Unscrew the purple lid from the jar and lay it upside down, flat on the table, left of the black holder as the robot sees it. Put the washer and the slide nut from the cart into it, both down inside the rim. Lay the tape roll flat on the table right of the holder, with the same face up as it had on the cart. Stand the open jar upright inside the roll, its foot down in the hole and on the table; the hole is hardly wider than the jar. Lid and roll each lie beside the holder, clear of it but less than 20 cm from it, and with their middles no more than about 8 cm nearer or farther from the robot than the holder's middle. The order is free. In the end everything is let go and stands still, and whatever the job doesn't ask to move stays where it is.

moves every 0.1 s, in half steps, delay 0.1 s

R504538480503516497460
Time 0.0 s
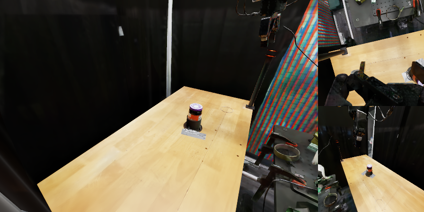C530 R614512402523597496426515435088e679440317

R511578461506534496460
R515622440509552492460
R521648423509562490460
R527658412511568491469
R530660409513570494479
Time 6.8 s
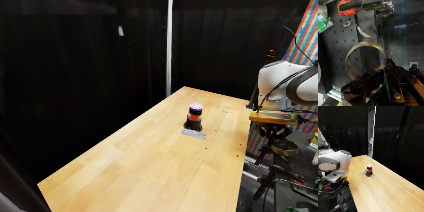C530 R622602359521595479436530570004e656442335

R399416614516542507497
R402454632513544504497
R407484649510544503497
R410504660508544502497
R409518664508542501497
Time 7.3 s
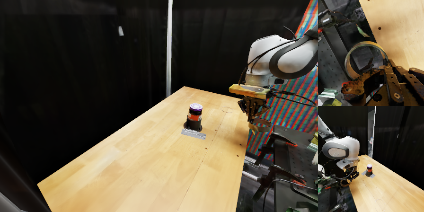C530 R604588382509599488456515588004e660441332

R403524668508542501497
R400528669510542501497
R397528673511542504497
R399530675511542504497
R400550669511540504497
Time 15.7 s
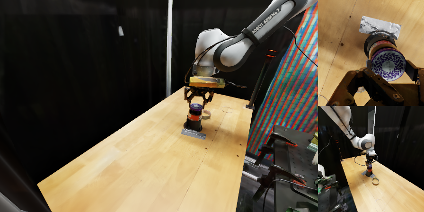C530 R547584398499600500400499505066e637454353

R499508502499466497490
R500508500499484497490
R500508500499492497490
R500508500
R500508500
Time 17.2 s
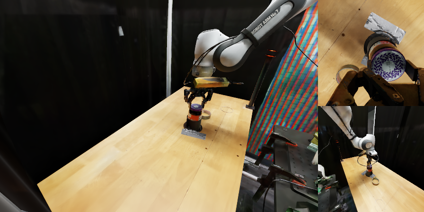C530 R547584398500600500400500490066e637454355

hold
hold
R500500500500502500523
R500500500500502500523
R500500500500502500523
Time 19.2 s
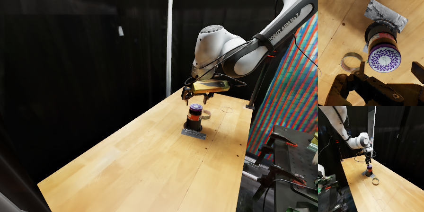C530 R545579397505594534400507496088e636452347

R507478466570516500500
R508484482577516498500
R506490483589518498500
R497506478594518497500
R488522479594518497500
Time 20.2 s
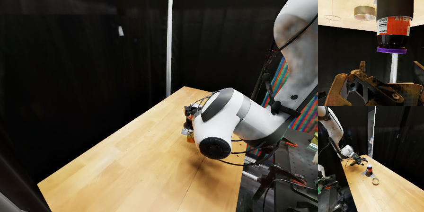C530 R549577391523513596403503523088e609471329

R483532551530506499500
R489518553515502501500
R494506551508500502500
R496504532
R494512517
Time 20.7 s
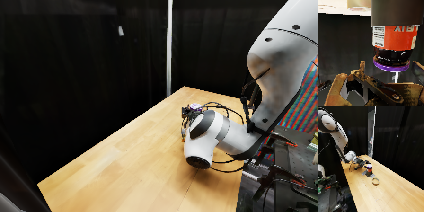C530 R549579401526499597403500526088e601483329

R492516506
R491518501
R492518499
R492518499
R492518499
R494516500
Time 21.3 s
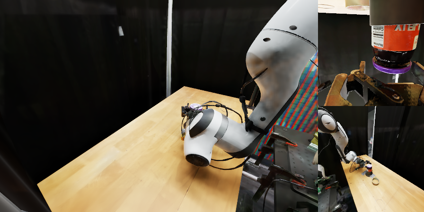C530 R548580401525500597403500525088e600483329

R496512501
R497506501
hold
hold
hold
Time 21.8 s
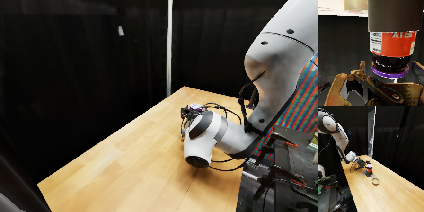C530 R548582401525500597403500525088e600484329

hold
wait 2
R500498500501500498460
R501500498499500497460
R501500498499500497460
R501500498499500497460
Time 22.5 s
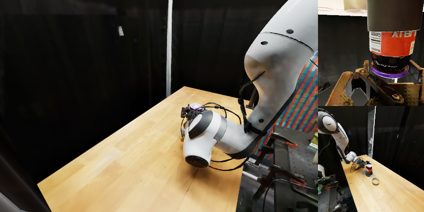C530 R548581401525500597403499525067e600484329

R503500499499500497460
R503500499499500497460
R503500499499500497460
hold
hold
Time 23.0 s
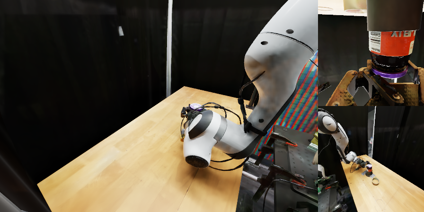C530 R548581401525500597403500525066e600484329

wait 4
R503492499
R503484499
R503472499
R503458499
R503454499
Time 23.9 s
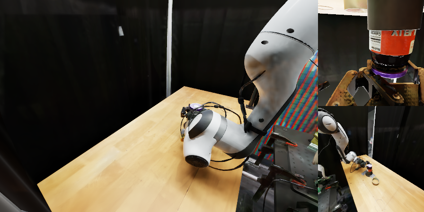C530 R547580401525500597403501525066e600483329

R504452499
R505464497
R507474498
R507484498
R507488498
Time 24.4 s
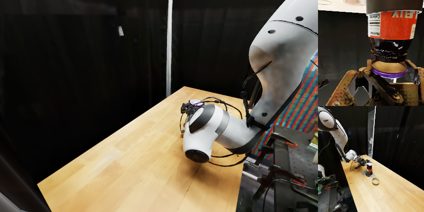C530 R547576402525500597403501525066e602480329

R507488498
R505488497
R505488497
R503490499
R503494499
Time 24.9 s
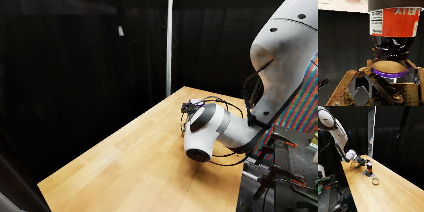C530 R548575401525500597403501525066e603479329

hold
hold
hold
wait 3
R494498487494500481490
R487494477487500462490
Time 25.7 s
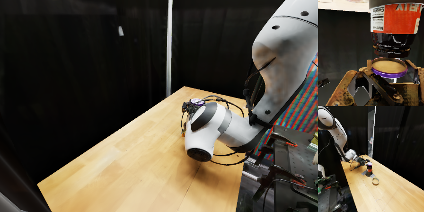C530 R548574401525500597403503525066e603478329

R476490458476500431490
R467484445468500410490
R461484439465498396490
R460486436462498391490
R461494439461496386490
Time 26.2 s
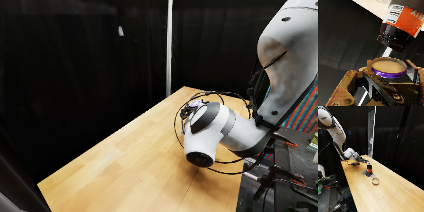C530 R543573392522505597419556515066e604477327

R462502441462496384490
R465512446464492385490
R467520451464490385490
R469532458464488385490
R472544463464486385490
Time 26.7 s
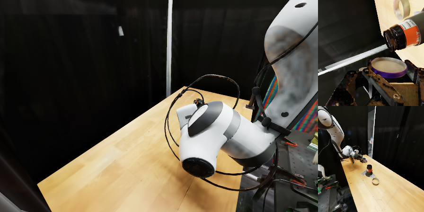C530 R537573381520513597478597492066e604477325

R474556470461482386490
R476566477461480388490
R478574484458478390490
R480578489456478391490
R482580492456478391490
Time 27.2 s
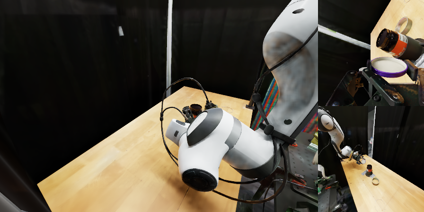C530 R534582374517521596551582473066e602480325

R482580492456476391490
R480584491455476393490
R480586491453476392490
R481604494460482409490
R482622496467486426490
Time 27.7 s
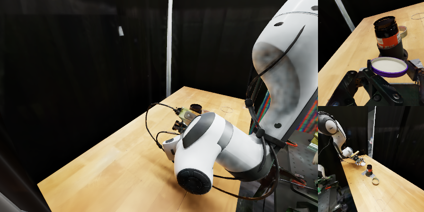C530 R533594372519533592594521473066e599485328

R485616499479494455490
R489604501487500475490
R489572503493504489490
R486544504496504494490
R485524506
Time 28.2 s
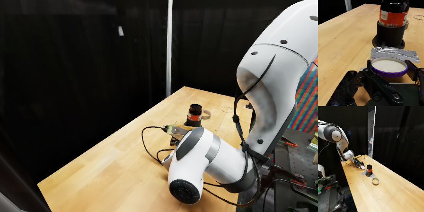C530 R533608371522536591597500476066e595495329

R485516506
R488514504
R492514506
R494514504
R499512504
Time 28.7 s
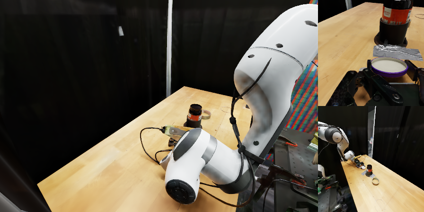C530 R531609371522537590597500476066e595497329

R501508503
hold
R503498499
R503494499
R503494499
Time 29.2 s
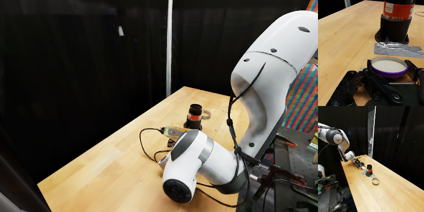C530 R530611372524537590597500475066e594499330

R504494499
R504496499
R502496501
hold
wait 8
R502498501499500502514
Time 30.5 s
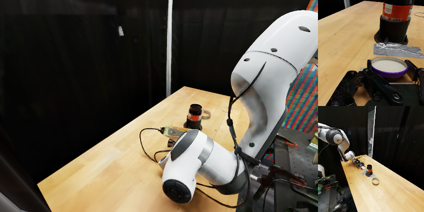C530 R531611372524537590597500474066e594499330

R502498501500500500510
R502498501500500500510
hold
hold
hold
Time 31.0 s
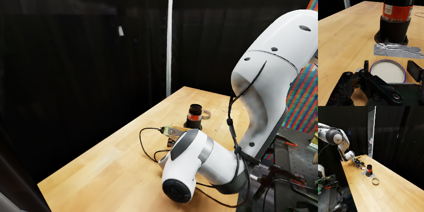C530 R531610372524537590597500474076e594498330

hold
hold
hold
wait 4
R500472500491500503500
R503444499481500506500
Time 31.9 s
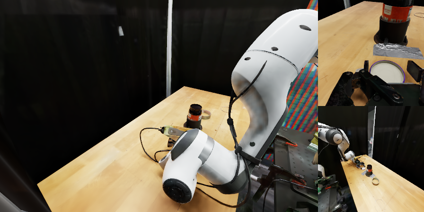C530 R531610372524537590597500474076e596495331

R534410492467520517500
R568386486456540526500
R607386480453564533500
R633396478457578536500
R652414480462586538500
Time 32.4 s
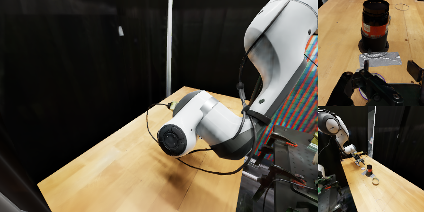C530 R543592369542561567584502446076e607476338

R661430479466590539500
R666450489475590538500
R671460497482590536500
R673480512491584533500
R674494521499578529500
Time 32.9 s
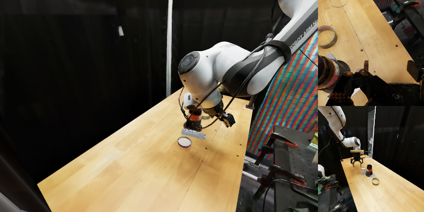C530 R574582368555580523538500408076e630455344

R671508531506572525500
R667516536509570524500
R664520539512568523500
R659520541512566521500
R656520543512566521500
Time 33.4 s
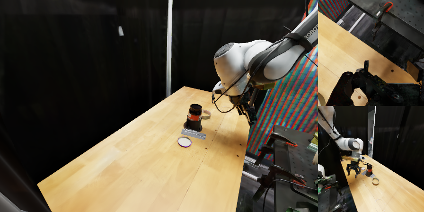C530 R607587376550587499492503400076e649445339

R654518544512566521500
R651518545513566519500
R648518548513566519500
R646518550511566518500
R645520552511566518500
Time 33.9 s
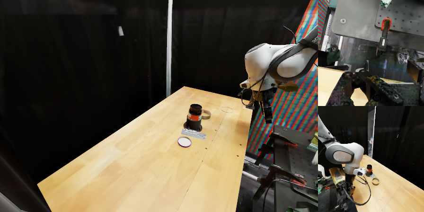C530 R638592384536592483449504414076e662441335

R646520554511564518500
R648522555509562518500
R642538555508556515500
R638554555508550513500
R607572547506532508500
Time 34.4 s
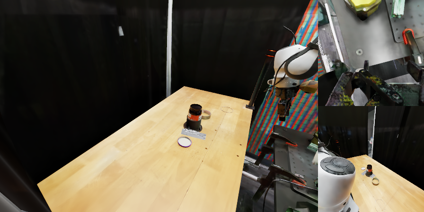C530 R667598392517596476417501444076e669441339

R580586539501516504500
R543570529
R518548527
R507526532
R504512533
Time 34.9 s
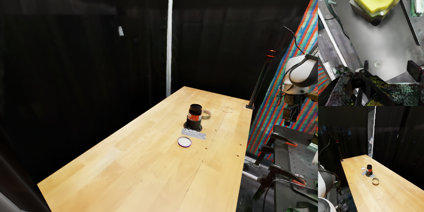C530 R677608392513596475413499451076e670444350

R502506532
R500504525
R499504515
R501504504
hold
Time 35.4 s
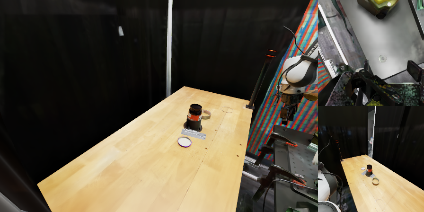C530 R677609397514596476414500449076e669445353

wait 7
R499496497
R499496497
R499496497
hold
hold
hold
hold
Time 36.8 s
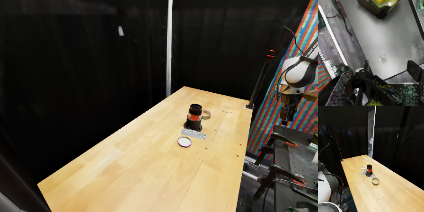C530 R677609396514596475414499449076e669445354

hold
hold
hold
hold
hold
R501510496500500500460
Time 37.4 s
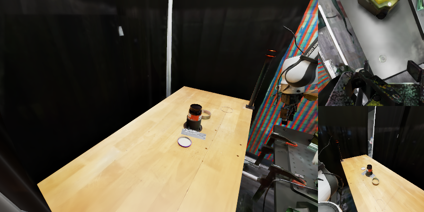C530 R677608396514596475414499449076e669445354

R504516495502500501460
R506524494502500501460
R508532494503500499464
R510538495503500499473
R511542497503500499483
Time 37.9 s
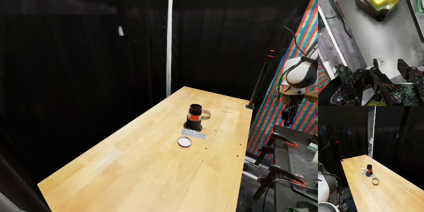C530 R677610394513596475414499450034e669446355

R513540500503500499493
R511538504
R510534508
R508530509
R508528509
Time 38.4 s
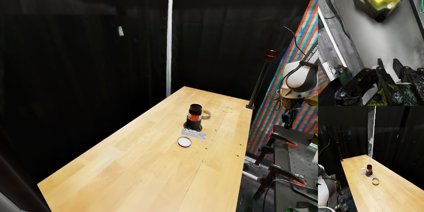C530 R678614393513596475413499450027e669447358

R507526511
R507524511
R506522513
R506522513
R506520513
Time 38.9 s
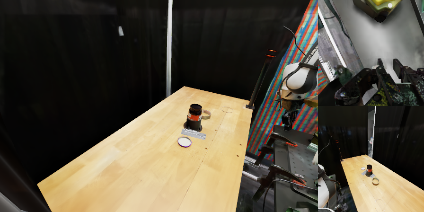C530 R678615393513596475413499450027e669448360

R506520515
R506518515
R506518515
R506516513
R508512509
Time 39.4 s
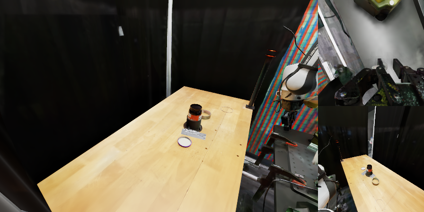C530 R678617394513596476414499450027e668449361

R506508506
R505502504
hold
hold
hold
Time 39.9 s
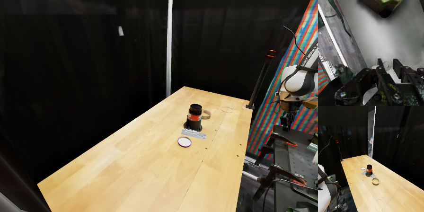C530 R679618395514596476414500449027e668450364

hold
hold
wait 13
R497498497
R497500497
R499500497500500500474
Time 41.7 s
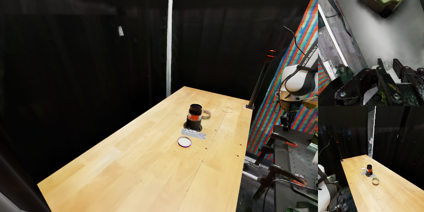C530 R679617395514596476414500450027e668450363

R499500497500500500474
R498500499500500500476
R498500499500500500484
R499504497498500499495
hold
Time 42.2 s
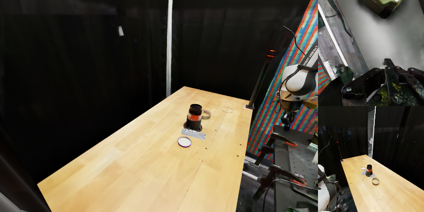C530 R679617394514596476414500450000e668450363

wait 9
R501502504
hold
hold
hold
hold
